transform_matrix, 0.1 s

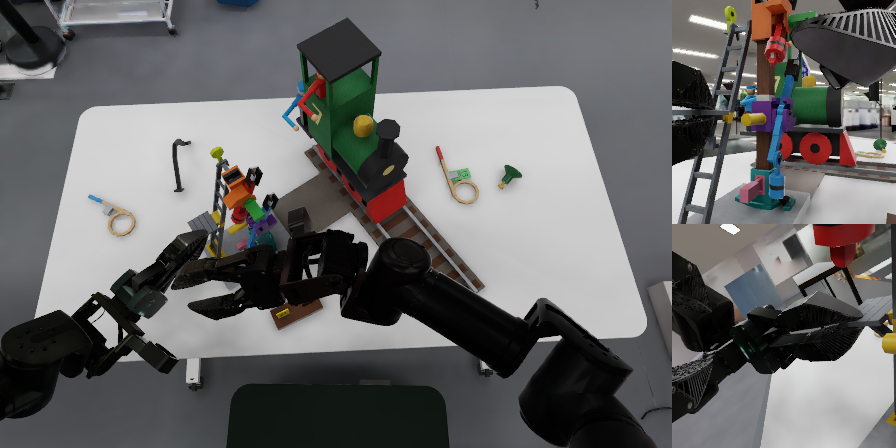R 319 234 192, -13 94 -30, -47 -33 -82, 44. L 443 238 136, 77 -64 -1, -1 1 -100, 5. Camera 161 -12 856, 39 1 -92, 0 -100 -1
right matrix: 0.875 -0.466 -0.133 0.319 -0.033 -0.331 0.943 0.234 -0.483 -0.821 -0.304 0.192; gripper: 0.044
left matrix: -0.636 -0.012 0.771 0.443 -0.772 0.007 -0.636 0.238 0.003 -1.000 -0.014 0.136; gripper: 0.005

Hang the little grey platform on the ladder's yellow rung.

right gripper: 0.045
left matrix: -0.637 -0.006 0.771 0.443 -0.771 -0.005 -0.637 0.238 0.008 -1.000 -0.002 0.132; gripper: 0.000
